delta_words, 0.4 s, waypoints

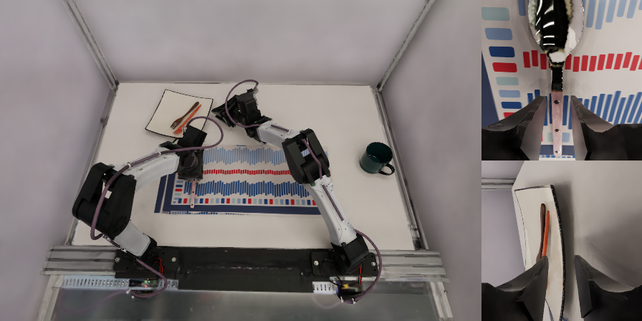R -96 901 730, -59 40 70, 44 89 -13, 28. L -169 914 453, 0 94 34, 100 0 1, 25. Camera 942, 0 87 49, 100 0 0

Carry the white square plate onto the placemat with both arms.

R close 1 L left 4 up 64 away 5 tipright 1
